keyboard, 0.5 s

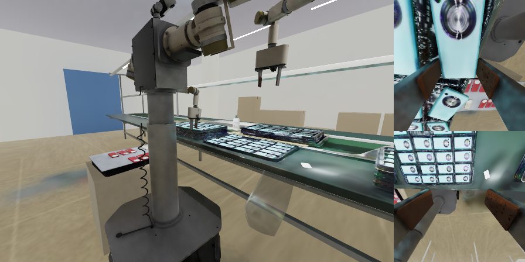R 370 -100 814, -1 100 2, 65 2 -76, 84. L -29 200 1252, -9 99 -8, -57 -11 -81, 55. Camera 283, 0 18 98, 100 0 0

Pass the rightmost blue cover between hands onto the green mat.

L> r14 x9
